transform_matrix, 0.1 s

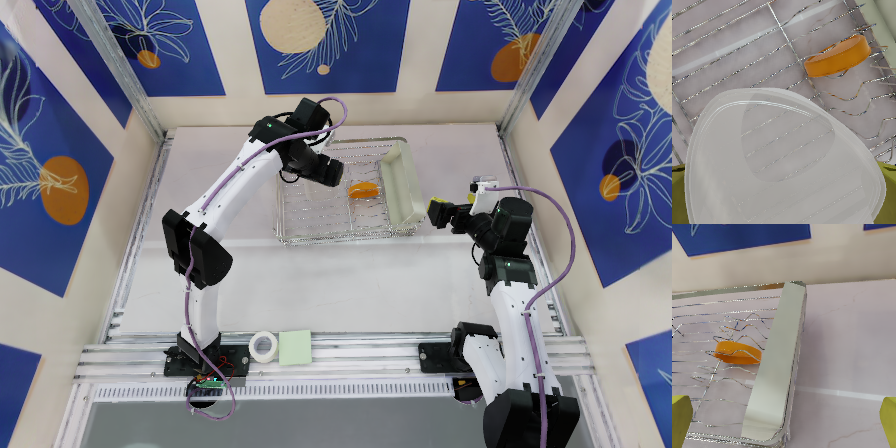R 305 -279 233, 89 30 -34, 23 -95 -22, 92. L 395 34 228, 39 -23 -89, -41 -91 5, 78. Camera -171 -14 944, 50 1 -86, -1 -100 -1
right matrix: 0.389 0.230 0.892 0.305 -0.116 -0.948 0.295 -0.279 0.914 -0.219 -0.343 0.233; gripper: 0.092
left matrix: 0.824 -0.413 0.387 0.395 -0.348 -0.909 -0.229 0.034 0.447 0.054 -0.893 0.228; gripper: 0.078

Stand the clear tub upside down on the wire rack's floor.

right matrix: 0.396 0.221 0.891 0.306 -0.117 -0.950 0.288 -0.281 0.911 -0.219 -0.351 0.232; gripper: 0.093
left matrix: 0.832 -0.420 0.362 0.389 -0.384 -0.907 -0.169 0.043 0.400 0.002 -0.916 0.218; gripper: 0.074
